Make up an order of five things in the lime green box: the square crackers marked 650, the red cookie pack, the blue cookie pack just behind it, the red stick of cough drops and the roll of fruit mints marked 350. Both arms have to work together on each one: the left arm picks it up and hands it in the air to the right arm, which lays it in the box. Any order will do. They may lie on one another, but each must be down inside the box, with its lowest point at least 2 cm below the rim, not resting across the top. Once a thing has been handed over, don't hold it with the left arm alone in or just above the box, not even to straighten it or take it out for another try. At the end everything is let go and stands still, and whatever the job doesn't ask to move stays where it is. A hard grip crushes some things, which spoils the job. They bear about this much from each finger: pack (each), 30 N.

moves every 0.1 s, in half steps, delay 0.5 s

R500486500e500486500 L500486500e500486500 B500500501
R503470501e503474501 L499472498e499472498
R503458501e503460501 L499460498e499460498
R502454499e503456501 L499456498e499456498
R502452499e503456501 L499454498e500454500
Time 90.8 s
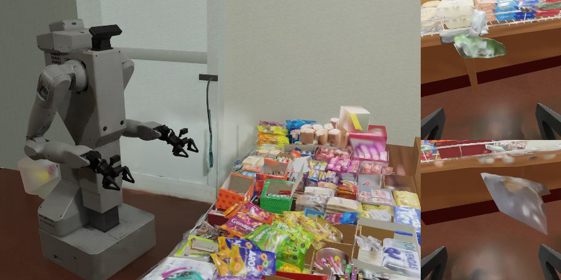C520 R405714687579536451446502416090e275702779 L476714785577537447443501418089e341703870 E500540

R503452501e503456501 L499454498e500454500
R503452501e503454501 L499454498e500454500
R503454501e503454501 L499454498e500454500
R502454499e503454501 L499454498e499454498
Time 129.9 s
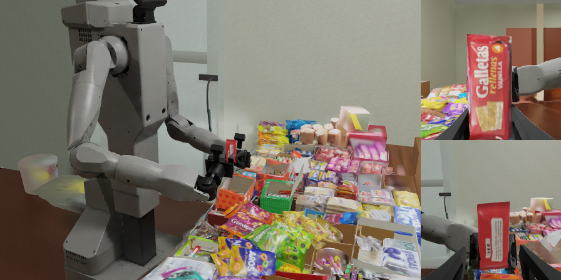C520 R515654636533474591594501466052e391650605 L519661646470458414406500533038e455673765 E500540

L503504501
hold
L500504500
L500504500
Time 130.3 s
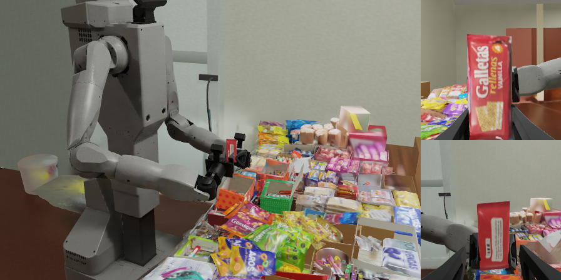C520 R515653637533474591594501466052e391650605 L519660646470458414406500533038e455673764 E500540

R500504500 L500506500
R500504500 L500504500
R500504500 L500504500
R500504500 L500504500
hold
R500504500
R500504500
R500504500
R500504500
R500504500
R500504500
R500504500 L500504500
R500504500
R500504500
hold
R499504498
R500504500
R503504510
R508504519499500498500
R514502535
R521500552498498496500
R519500556
R516500548500498496500 L500504500
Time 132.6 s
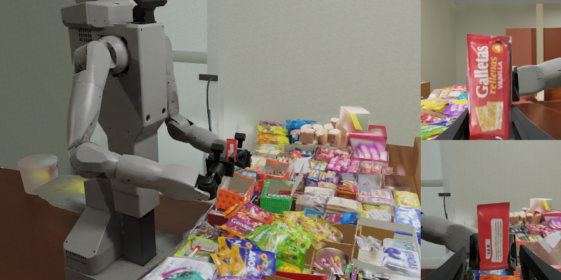C520 R515653637533474591594500466052e391650605 L519660646470458415406500533038e455673764 E500540

R510500527498500496495
R505502513499500498495
R502502504500500500492
R501504502500500500492
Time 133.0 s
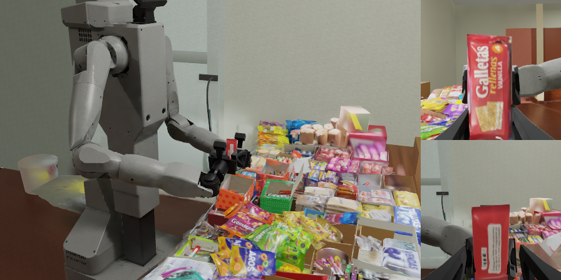C520 R518653643533475591594499465052e393651606 L519660646470458415406500533038e455673764 E500540

R500504500499500498492
R500504500499500498492
R502504499500500500492 L498504501
R500504500500500500495
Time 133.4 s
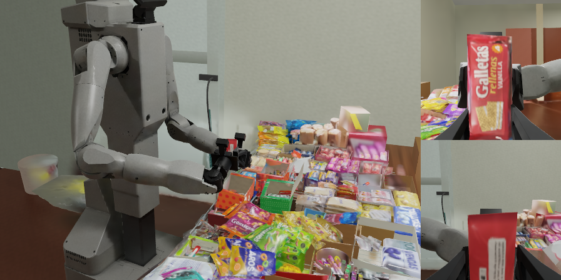C520 R520652648532474591594498466046e395652608 L519660646470458415406500533038e455673764 E500540

R500502500500500500495
R500504500500500500506
R500504500 L498504501500502500520
L498504501500502500520
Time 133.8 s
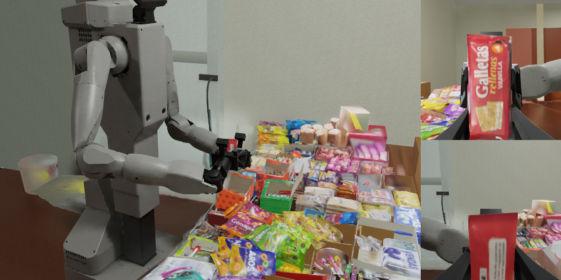C520 R520652648532474591594498466039e395652608 L519660646470458414406500533038e455673764 E500540

L502504499501500502512
R500504500 L502504499
R500504500 L502504499
R500504500
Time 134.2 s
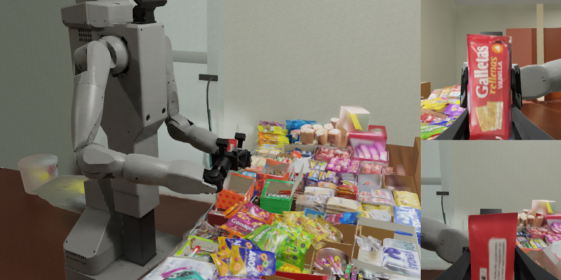C520 R520652648532474591594498466039e395652608 L519660646469458415406501534042e455673764 E500540

R500504500 L500504500
R499506494496500502500 L502504504
R496508488492500502500 L505504509
R486522462475500509500 L512506530504500498500
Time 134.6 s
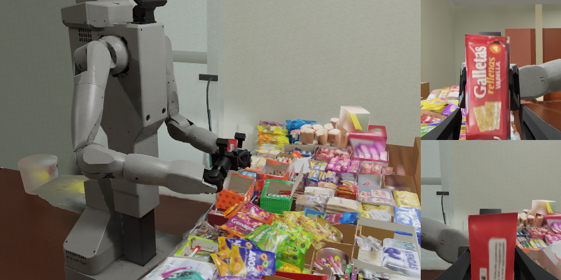C520 R520652648532474591594498466039e395652608 L519660646469458415406500534056e455673765 E500540

R479532439461500516500 L518510551507500496500
R468538406444502523500 L527520572524500490500
R465540387434504524500 L525536580541500483500
R460544378426502528500 L520546576553502476500
R475522418455502517500 L515532549536502483500
R475520423457500516500e485462467 L512530544540502481500
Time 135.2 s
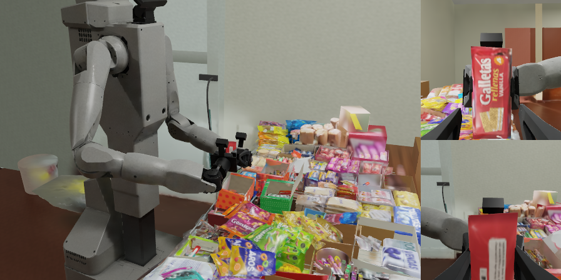C520 R518656646532487594594499467039e393648604 L521660649469459414406500534056e456672768 E500540

R484520461473500512500e492486486 L502522524530502488500
R474532443461500516500 L504528537540504481495
R480522458473500512500 L512524532531502486495
R477524426457500516500 L515530544543504479492
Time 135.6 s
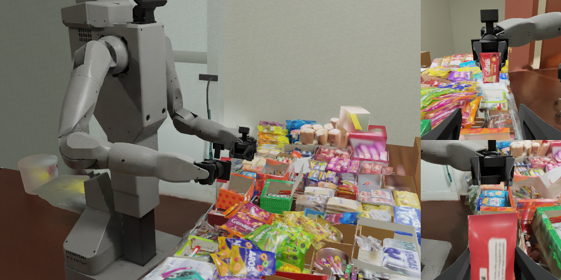C520 R512665625532534589594500466039e387635590 L526666663465487407406501535056e462670784 E500540

R471532402442502522500 L519540553560502472494
R463538384428502527500 L518546563572504466500
R459536381431502528500 L531540570571504467500
R462536386431500528500 L533538566567504469500
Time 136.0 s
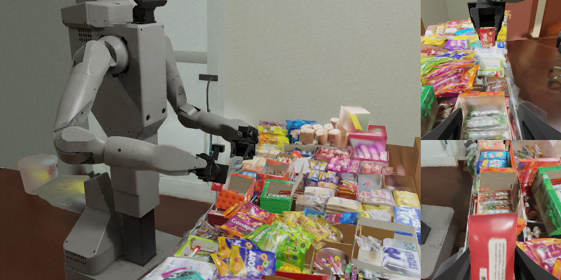C520 R507671615527558577594502466039e385629585 L526672669464514408407501536053e468666794 E500540

R464538394434500526500 L527548556558504473500
R471540407440500523500 L520556546549504476500
R476550425451502519500 L515566533534502484500
R481558440461502516500 L510576522524502490500
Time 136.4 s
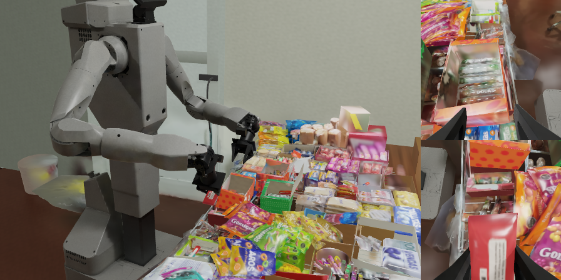C520 R500679595515588544593502464039e385620580 L529681680468558425408500539047e479658805 E500540

R491560466478502510500 L506572511512500496500
R498560488491500505500 L501562502
R499552498 L497538495
R498548501 L495526498
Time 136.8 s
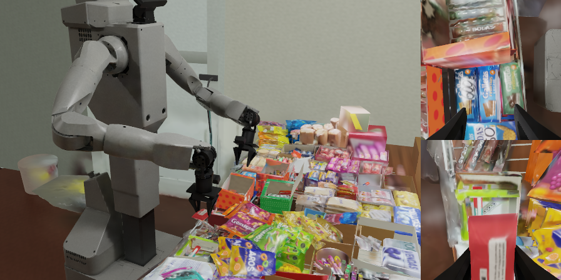C520 R492688574497600499593503463039e387615578 L533692690480587455409501542047e491649810 E500540

R496538502 L495514498
R496534505 L496510500
R497520504 L497508499
R499512503 L497508499
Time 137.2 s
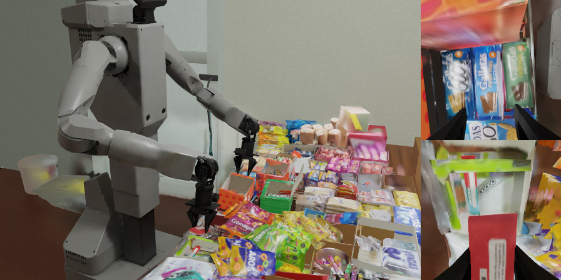C520 R490698567491598485592503462039e390618579 L535704693483591462409500541047e491649808 E500540

R498508501 L496506497
R497508499 L496506497
R498506501 L495506498
R498506501 L496506500
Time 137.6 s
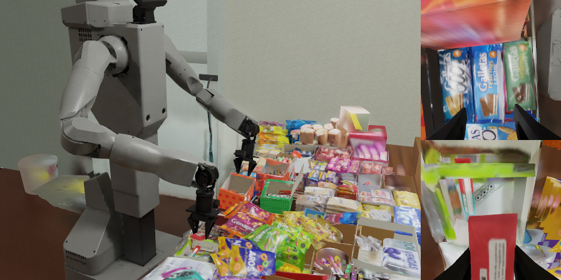C520 R490704567490598485592503462039e392620580 L535705693483591462409500541047e491650808 E500540

R498504501 L498504501
R500504500
hold
hold
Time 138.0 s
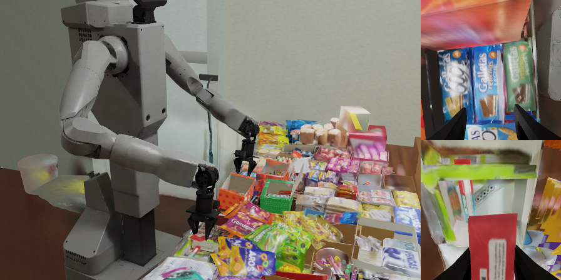C520 R490704567490598485592503462039e392620581 L535705693482591462409500542047e491650808 E500540

hold
L502504499
L502504499
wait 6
L500504500
L501504502
L501504502
L498504501
hold
L501504502
hold
hold
R498512501 L500510500
R498518501 L500518500499498498500
R497534504 L501532502
R496544505 L496542502500496500500
R492550506498500501500 L496544502
R493548508 L494540501
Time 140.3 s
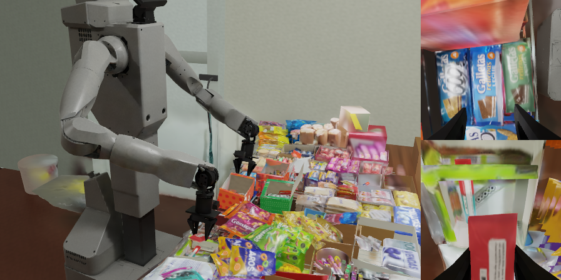C520 R490705567490598485592503462039e392621581 L534706693482591462409500542047e490650808 E500540

R498542513503502501500 L494532501
R503538514 L496526502
R509534525510500497500 L497522504502500499495
R513530534515500494500 L497518506503500501495
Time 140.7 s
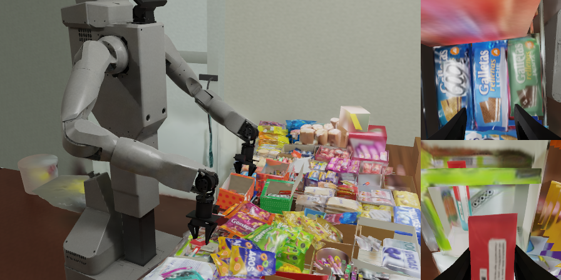C520 R490710566491598484592502462039e393622582 L535711693484591461408502540047e489651807 E500540

R509528529528500489500 L499510503501500502492
R509526518539500484500 L503510501500500500492
R501530506539502488500 L504510500500500500492
R489538497536504495500 L503510501501498502492
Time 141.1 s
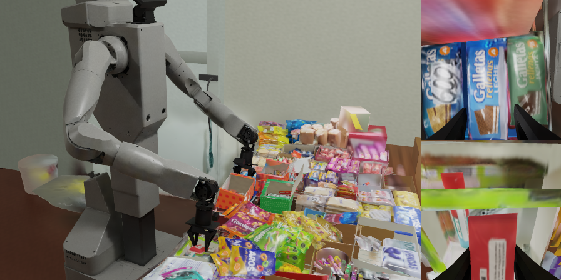C520 R490717568491598485592503462039e394626584 L534715693484591461408502540045e487653806 E500540

R483532502525504505500 L502508499501498502492
R482524514517502511500 L503508501502498499492
R484510520511500512500 L502502504502500499492
R478506518508500511500 L504496507502500499495
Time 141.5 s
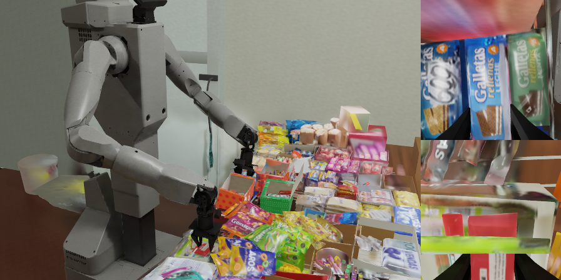C520 R494722574500600507593502464039e394629586 L535716693484591461409502540036e487653806 E500540

R476504515505500509500 L506472515500498500495
R478504510502502508500 L508448523500498500506
R486502508503500505514 L510422519
R488504502502500504507 L509410513
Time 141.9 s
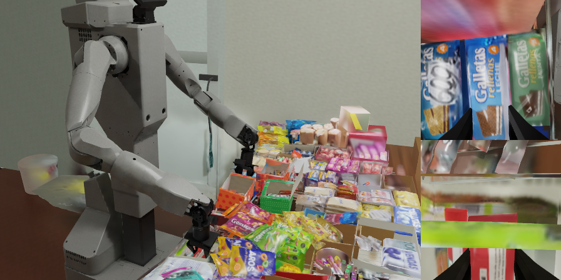C520 R490726573497597522592511462039e395631588 L535716693484591461409501540033e488653806 E500540

R490504503 L500402487487500505500
R490506503 L496398466473500510500
R494494501 L482412444455498517500
R496482500 L469426428442500524500
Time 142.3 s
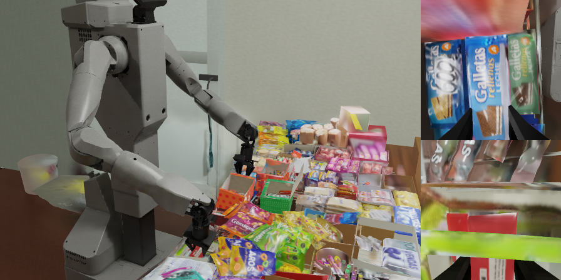C520 R488726576493596525591517463041e395631588 L535709695484591461408501540033e489651809 E500540

R497454499 L452454419436500529500
R501432497e478484484 L449468414434500533500
R507410501505502497500e476480481 L458474416436500532500
R505444502505502497500 L473486444458500520500
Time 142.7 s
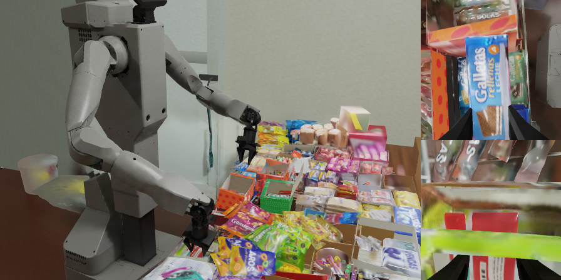C520 R487726576492596525591517463045e395631588 L536688692481584449408503539033e490648811 E500540

R504448503507502496500 L478482446460498519500
R499466503 L489482463468498512500
R512442530522500490500 L488478452459496517500
R512458523519502490500 L483484459467500515500
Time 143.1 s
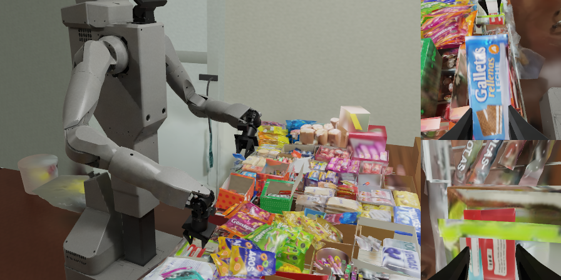C520 R487716577491596527591519463045e392628586 L530675676468548418408503538033e479658804 E500540

R515438528526502486500 L478482450461500521500
R507462521519502492500 L483484459469500514500
R513454545536502483506 L486478453462498518500
R511470533527502488506 L487484466473498512500
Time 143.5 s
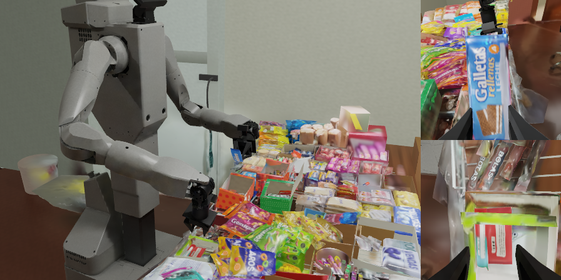C520 R489705579494594533591518464045e390625583 L526670666465520408407503536033e470665794 E500540

R513462550539504484500e487506500 L489482458466498516500
R508476536527502488500e492502498 L488486468473500510500
R518458547540502481500 L493488465473498512500
R527438563556504473500 L487482464471500513500
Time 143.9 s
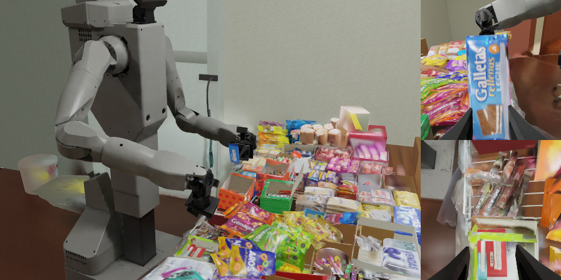C520 R493693585504587549593515465046e387624583 L523666657464492407407502536033e464670783 E500540

R532428581569506468500 L496488475479498511500
R530438590567504469500 L496494484491500505500
R530442595567504469500 L501496497
R531442597568504470500 L507500505
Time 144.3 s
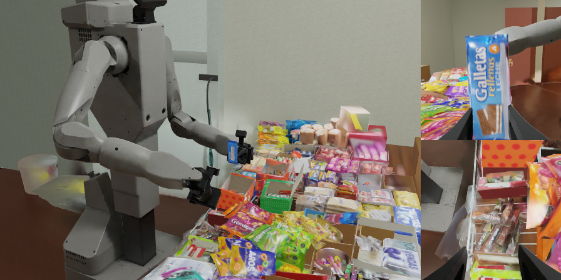C520 R497684594515571569594512467050e386625583 L520663650467470410406501534033e458672772 E500540

R533448600560502472500 L506500503
R536450601552502474500 L504500503
R530462590538500482500
R526474579527500488500
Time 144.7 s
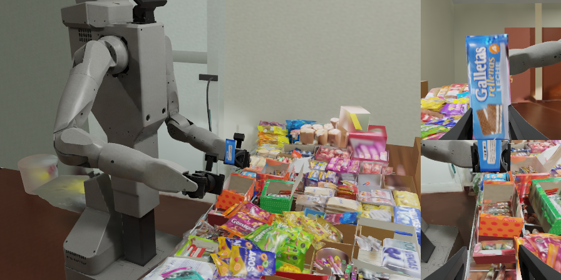C520 R504667608531528591594504467050e385633589 L518660645469459415406500534033e455673765 E500540

R518488551514500492500
R511496528505500497500
R504500512e501498493
R500500504e498494488
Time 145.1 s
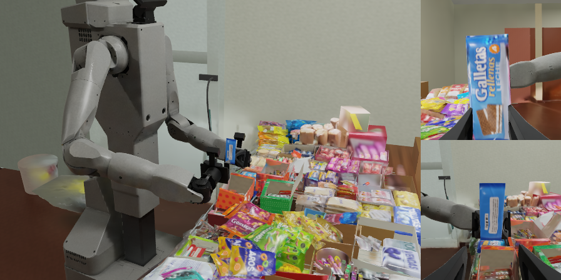C520 R511655626534484593594500466050e388645599 L518660646469458415406500534033e455673765 E500540

hold
R501496497 L500504500
R501498497
L500504500
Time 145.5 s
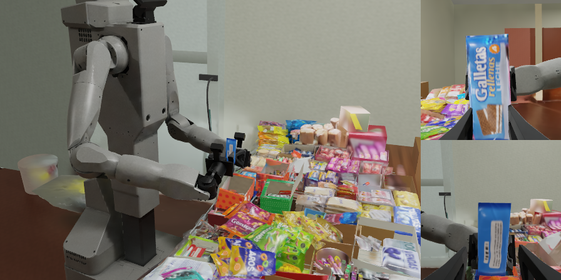C520 R515653636533474591594499466050e391650605 L518660646469458415406500534033e455673765 E500540

hold
hold
hold
hold
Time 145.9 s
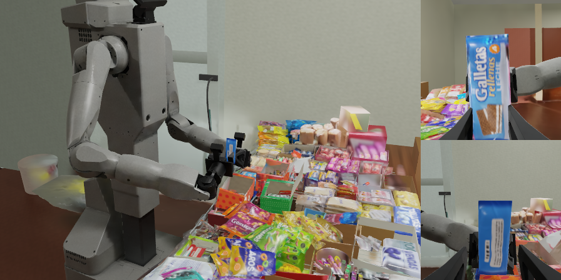C520 R515653637533475591594499466050e391649604 L518660646469458415406500534033e455673765 E500540

L502504499
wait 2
L500504500
L500504500
L500504500
hold
L500504500
L500504500
L500504500
L500504500
L500504500
hold
L500504500
L500504500
hold
L500504500
R505504509
R509504518
R516504534501500502500
R519506549
R518508554502498504500
R516508546 L500504500
R510506527499500503495 L500504500
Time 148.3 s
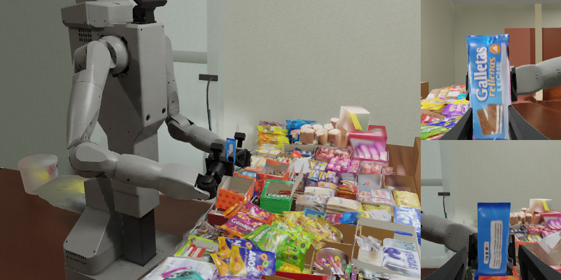C520 R515652637534474591594499465050e391649604 L519660646469458415406500534033e456673765 E500540

R505506513498500501495
R501504506500500500492
R499506503500500500492
R498508501500500500492
